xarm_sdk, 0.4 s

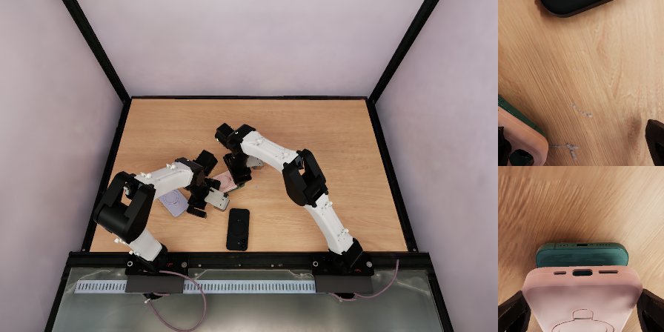R 319 54 39, -7 14 -99, -91 -41 1, 76. L 211 148 24, -7 -18 -98, -93 38 0, 93. Camera -162 10 962, 49 -1 -87, 0 -100 1
right.set_servo_cartesian([319.3, 54.4, 38.9, 179.7, 9.0, -66.0])
right.set_gripper_position(690)
left.set_servo_cartesian([211.2, 147.9, 24.3, -180.0, -11.4, -112.1])
left.set_gripper_position(845)

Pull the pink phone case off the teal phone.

right.set_servo_cartesian([320.7, 54.5, 38.6, 179.5, 6.8, -66.0])
right.set_gripper_position(320)
left.set_servo_cartesian([203.7, 153.7, 13.4, -182.8, -10.9, -110.0])
